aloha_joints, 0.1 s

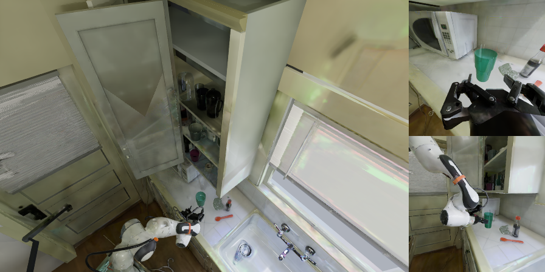R joints -18 15 2 -137 136 133 18, 621 -71 112, 89 28 -35, 30 -95 1, 90. Camera 106 -507 1749, 54 38 -75, 58 -82 0
[-0.309, 0.270, 0.040, -2.388, 2.381, 2.318, 0.323, 1.00]

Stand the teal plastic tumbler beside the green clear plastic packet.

[-0.313, 0.262, 0.041, -2.394, 2.379, 2.309, 0.328, 1.00]
